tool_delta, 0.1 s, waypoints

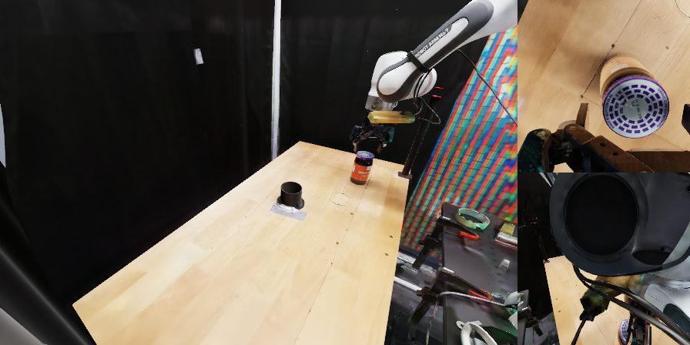R 433 355 768, 1 100 -1, -100 1 6, 88. Camera 498, 0 50 86, 100 0 0

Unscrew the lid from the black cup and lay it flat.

R498504515498499501500
